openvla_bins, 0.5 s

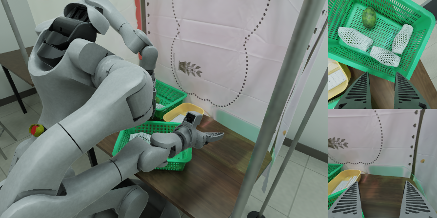R 184 82 874, 59 -10 80, 77 37 -52, 119. L -100 38 1070, -10 84 54, -94 9 -32, 72. Camera 782, 0 -83 -56

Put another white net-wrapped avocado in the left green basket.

128 128 128 128 128 128 253 102 189 61 126 194 181 152
